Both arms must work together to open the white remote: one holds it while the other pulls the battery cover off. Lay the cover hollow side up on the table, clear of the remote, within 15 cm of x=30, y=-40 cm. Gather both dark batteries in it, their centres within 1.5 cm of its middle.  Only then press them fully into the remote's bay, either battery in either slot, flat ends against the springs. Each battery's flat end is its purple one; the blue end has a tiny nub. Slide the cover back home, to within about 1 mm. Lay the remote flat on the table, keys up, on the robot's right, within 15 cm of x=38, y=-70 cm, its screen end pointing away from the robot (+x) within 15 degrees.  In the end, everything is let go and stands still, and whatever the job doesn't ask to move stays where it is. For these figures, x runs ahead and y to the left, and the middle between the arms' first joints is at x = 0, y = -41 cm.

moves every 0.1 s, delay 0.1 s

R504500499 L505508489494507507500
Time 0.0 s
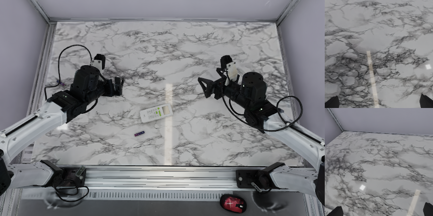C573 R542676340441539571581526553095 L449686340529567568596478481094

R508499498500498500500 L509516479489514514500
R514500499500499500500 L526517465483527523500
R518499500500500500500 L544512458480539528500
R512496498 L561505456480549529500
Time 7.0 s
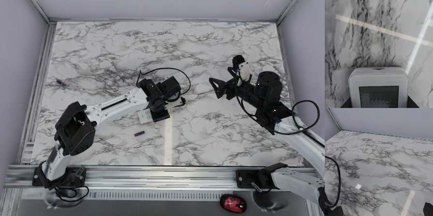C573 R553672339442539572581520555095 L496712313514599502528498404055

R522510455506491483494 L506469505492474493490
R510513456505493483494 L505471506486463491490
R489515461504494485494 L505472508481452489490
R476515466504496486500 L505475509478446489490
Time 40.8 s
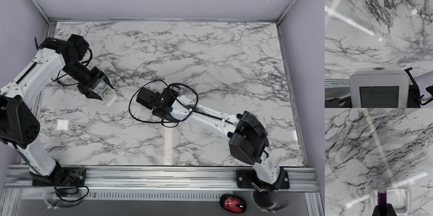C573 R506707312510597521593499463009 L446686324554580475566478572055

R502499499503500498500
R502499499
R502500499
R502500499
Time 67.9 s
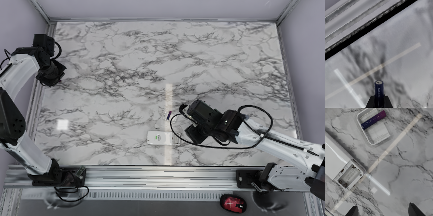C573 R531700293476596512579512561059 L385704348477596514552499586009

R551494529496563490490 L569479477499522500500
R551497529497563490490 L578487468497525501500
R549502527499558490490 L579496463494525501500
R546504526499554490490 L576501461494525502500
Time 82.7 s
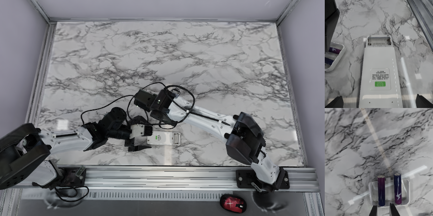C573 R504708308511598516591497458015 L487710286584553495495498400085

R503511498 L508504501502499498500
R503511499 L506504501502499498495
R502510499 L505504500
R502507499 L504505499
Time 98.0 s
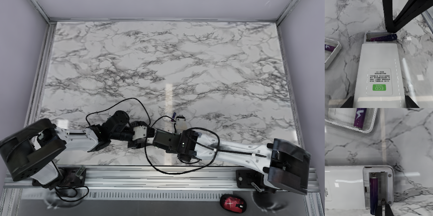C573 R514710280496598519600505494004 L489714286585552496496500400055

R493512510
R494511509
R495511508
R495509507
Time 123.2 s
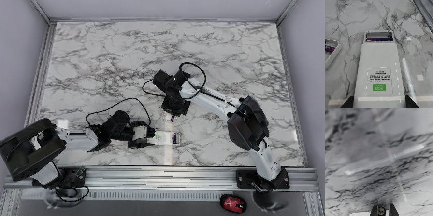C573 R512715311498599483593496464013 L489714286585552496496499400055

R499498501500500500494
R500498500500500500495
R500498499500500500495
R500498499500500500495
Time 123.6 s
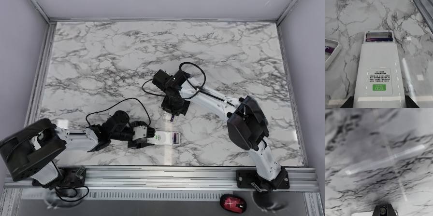C573 R512715312498599484593496464009 L489714286585552496496499400055

R500497499500500500505
R501495499
R501492499
R501488499
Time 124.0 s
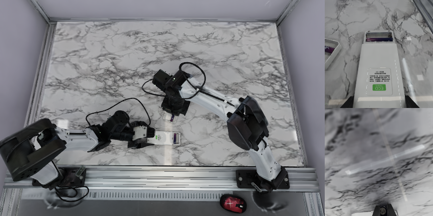C573 R512715312498599484593496464009 L489714286585552496496499400055

R501482499
R501477499
R500469500503499501500
R500461501506498502500
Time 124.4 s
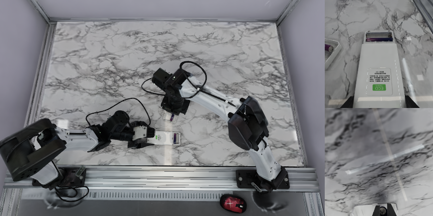C573 R511712312498599484593496464009 L489714286585552496496499400055

R498454496516493505500
R496445492525489508500
R496446477533483510500
R495452468538480511500
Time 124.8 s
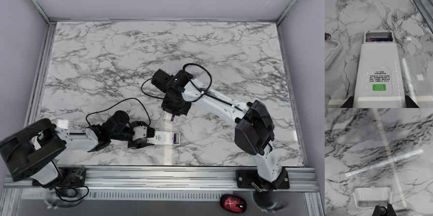C573 R512705309498600493595500470009 L489714286585552496496499400055

R498477464535480509500
R500498465531482506500
R501514478522488504500
R502521489514492502500
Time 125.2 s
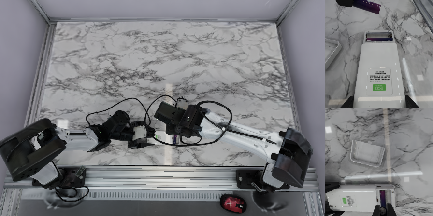C573 R514700292493598517599509493009 L489714286585552496496499400055

R501513501509497502500
R501506505507499502500
R500500506506499502500
R501499504505499502500
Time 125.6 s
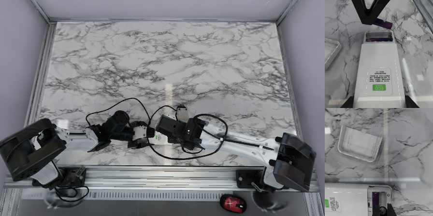C573 R515706289493597521600508498009 L489714286585552496496499400055

R502498504505499501500
R502498503504499501500
R502497503504499501500
R502497503504499501500
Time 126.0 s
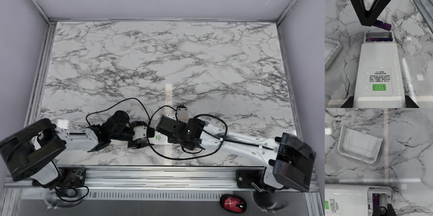C573 R515706289493597522600508498009 L489714286585552496496499400055

R501496503504499501500
R500495503503499502500
R498493502503500502500
R498495501
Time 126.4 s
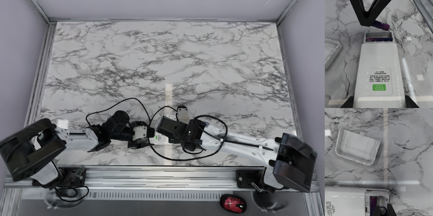C573 R516706290493597524600508499009 L489714286585552496496499400055

R499498500
hold
hold
hold
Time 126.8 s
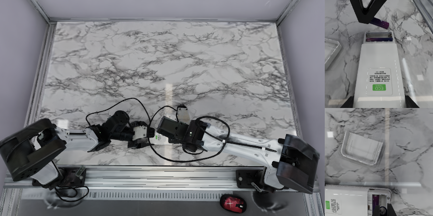C573 R515705290491596526600509499009 L489714286585552496496499400055

R499502501500500501500
R498503502
R498505503502500501500
R499507503
R500510502
R500512501
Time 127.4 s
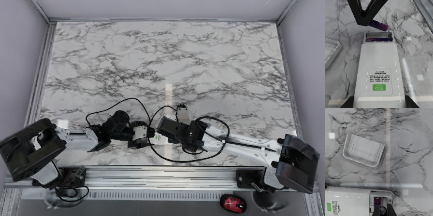C573 R515706291490596527599510499009 L489714286585552496496499400055

R501513500
R501514499
R502512499
R501510498499499498500
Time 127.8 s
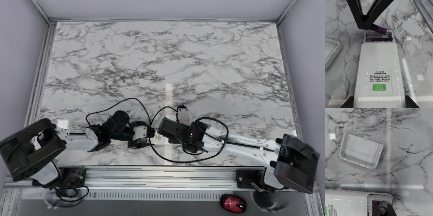C573 R515708291490595528599511499009 L489714286585552496496499400055

R501509497
R501509495498500498500
R500509494498500498500
R500509494498500498500
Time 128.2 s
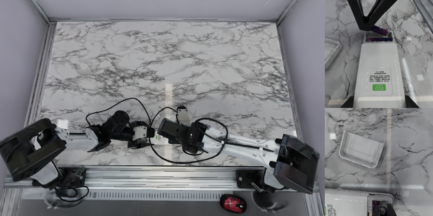C573 R515708290489595528599511500009 L489714286585552496496499400055

R501509496498500498500
R502509497498500498500
R502509498498501498500
R502509498498501498500
R502509498498501498514
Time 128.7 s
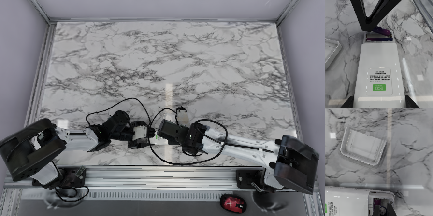C573 R514708290489595528599511501009 L489714286585552496496499400055

R502508498498501498509
R502508498498500498507
R501505498
R501502498
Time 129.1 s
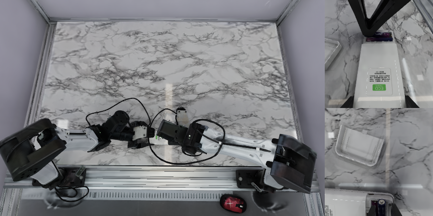C573 R515710289491596527600510500019 L489714286585552496496499400055

hold
hold
R500498499
R501496499
R501491499
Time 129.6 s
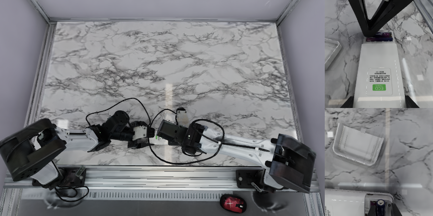C573 R515710289491596527600509500019 L489714286585552496496499400055

R501487499
R501482499
R499478500499500500500
R499478497494499500500
R498478494488498500500
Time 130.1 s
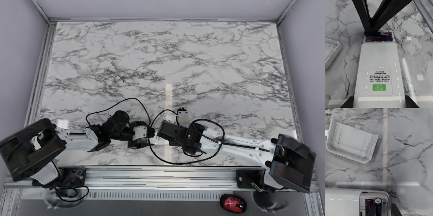C573 R516710288493597525600507500019 L489714286585552496496499400055

R499483494481498500495
R501489495476498499495
R503494500473498498492
R504498499472498497494
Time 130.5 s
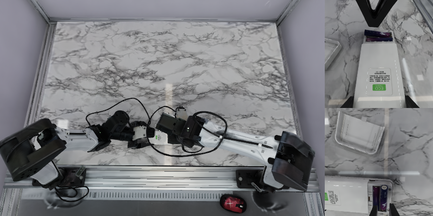C573 R515706287492599510600508499013 L489714286585552496496499400055

R503497499473497498494
R502494500475498499500
R501491499481498500500
R501490500488498501500
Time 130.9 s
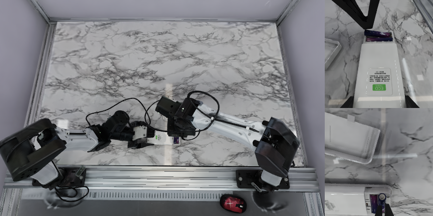C573 R515708289495599487600504496004 L489714286585552496496499400055

R500490501493498501500
R498489504495499502500
R496490509497500502500
R498491509497500502500
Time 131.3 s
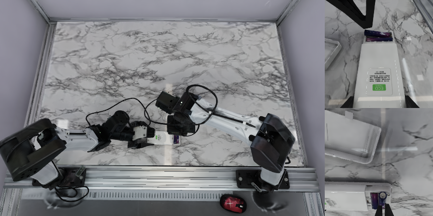C573 R515707289495598480600504496004 L489714286585552496496499400055

R500492506
R501492503
R500492502
R500492503
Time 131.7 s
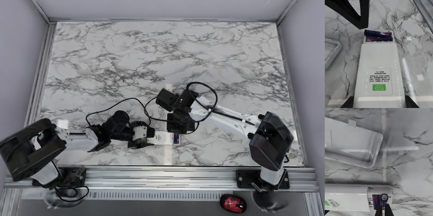C573 R515707290494598479600505495004 L489714286585552496496499400055

R500492503
R500494503
R501496502
hold
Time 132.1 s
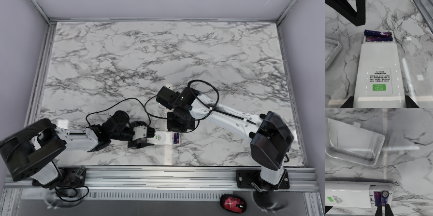C573 R515705291493597478600506496004 L489714286585552496496499400055

hold
hold
hold
hold
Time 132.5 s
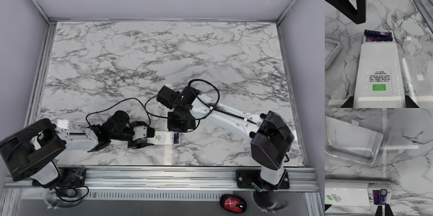C573 R515705291494597477600506496004 L489714286585552496496499400055

R498502501
R497503501501501501500
R498505500
R499507499501502501500
R500509499
R501511497
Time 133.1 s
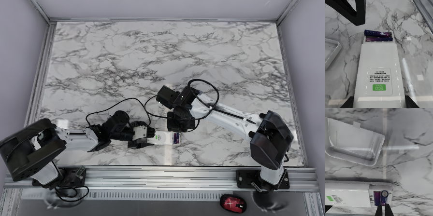C573 R514705291493597478600506496004 L489714286585552496496499400055

R503511496
R503510496
R502507497
R501505497
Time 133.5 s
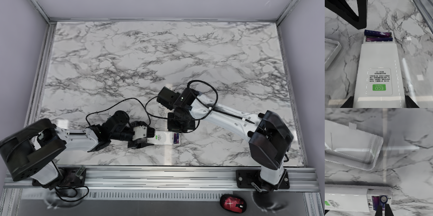C573 R515707291493597478600506496004 L489714286585552496496499400055

R501504498
R502504497
R502504497
R501502497
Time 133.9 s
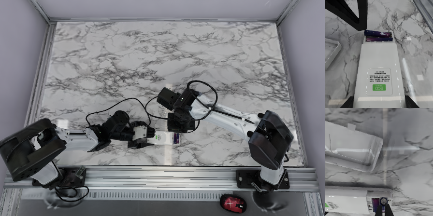C573 R515708291493597478600506496004 L489714286585552496496499400055

R499499499
R499497501
R500497501
R500497501
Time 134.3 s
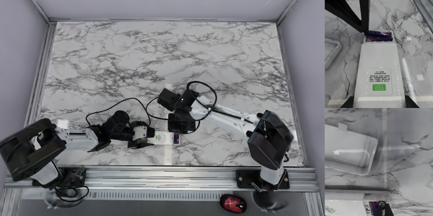C573 R515709291493597477600506494004 L489714286585552496496499400055

R500497500
R500497500
R500497500
R500498500
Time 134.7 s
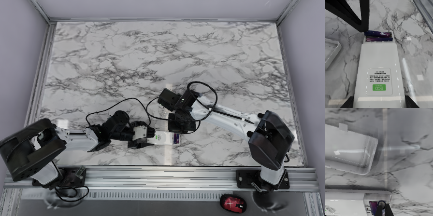C573 R515709291493597478600506494004 L489714286585552496496499400055

hold
hold
hold
hold
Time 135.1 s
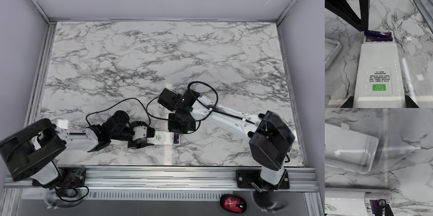C573 R515709291492597478600507494004 L489714286585552496496499400055

hold
R500501501
R500502501
R500504500
R500506500
R500506499
R500506498
R499505497
R499505495
R498506494
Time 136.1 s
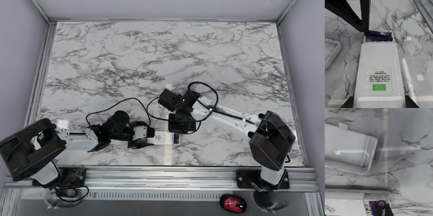C573 R516709291492597478600507494004 L489714286585552496496499400055

R498507492
R498508491
R498508490
R499509489
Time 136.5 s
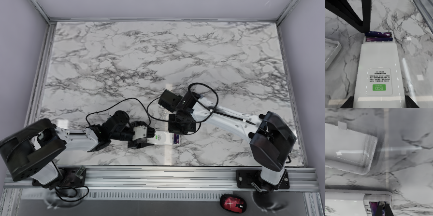C573 R515710290491597479599507493004 L489714286585552496496499400055

R499511489
R499512488498498498500
R500512489498498497500
R500510490498498497500
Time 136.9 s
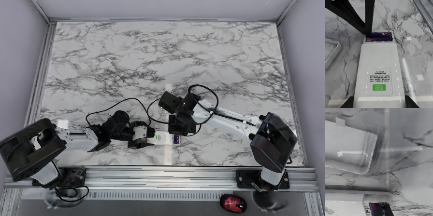C573 R515710290491598480599508493004 L489714286585552496496499400055

R500510490498498497500
R500510490498498498500
R500510490497498498500
R501508490497498498500
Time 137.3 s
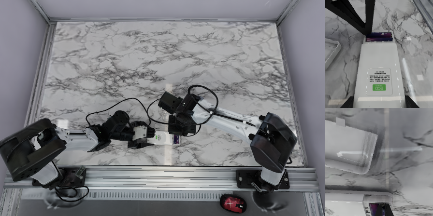C573 R515711289491598480599508493004 L489714286585552496496499400055

R501505492497499498500
R502499497498500498500
R502495499498500498500
R502491500498500498500
R502487502
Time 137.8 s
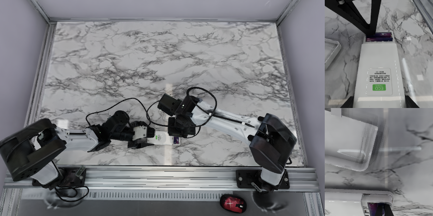C573 R515711288492598480600507495004 L489714286585552496496499400055

R501485503
R498485505
R498488505
R498491505
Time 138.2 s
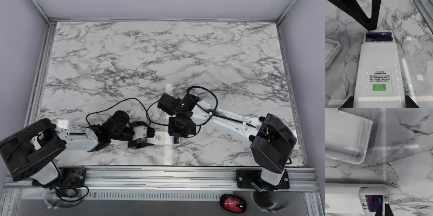C573 R516709287494597478600505494004 L489714286585552496496499400055

R498492505
R497492506
R496492506
R497494506
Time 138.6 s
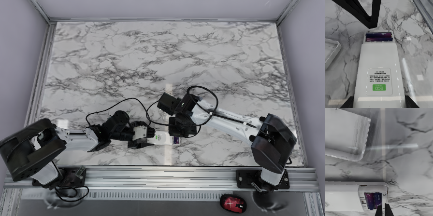C573 R516708287495597478600504494004 L489714286585552496496499400055

R499498503
hold
hold
hold
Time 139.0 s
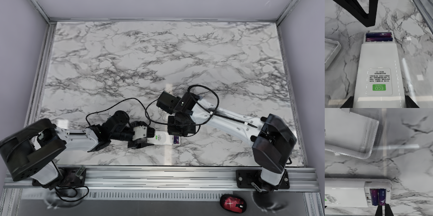C573 R515707288494597478600505495004 L489714286585552496496499400055

hold
hold
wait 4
R502495504504494504500 L500497500500500501490
R505488508509489507500 L499494499
